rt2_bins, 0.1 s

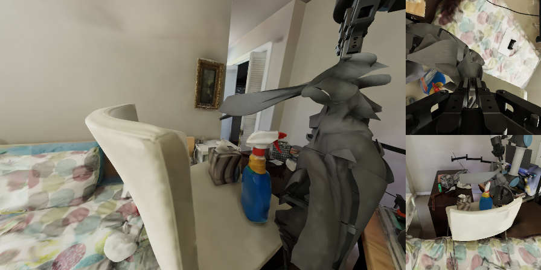R 325 322 505, -8 46 -88, -15 87 47, 9. Camera 321 701 404, 68 -69 -26, -70 -71 5

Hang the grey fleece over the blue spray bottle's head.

0 133 128 128 128 128 128 254
